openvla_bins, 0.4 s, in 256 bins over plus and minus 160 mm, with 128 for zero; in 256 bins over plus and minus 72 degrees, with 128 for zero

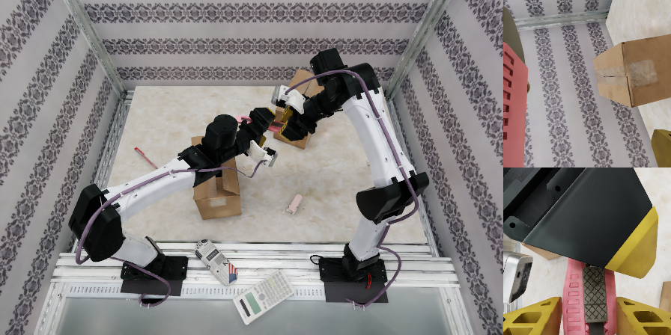R 85 -106 765, -64 32 70, 17 -83 54, 34. L 43 -113 813, 72 -43 55, -25 57 78, 88. Camera 934, -1 -50 -87

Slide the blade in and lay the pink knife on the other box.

148 135 139 124 143 128 0 96 132 123 125 130 134 243
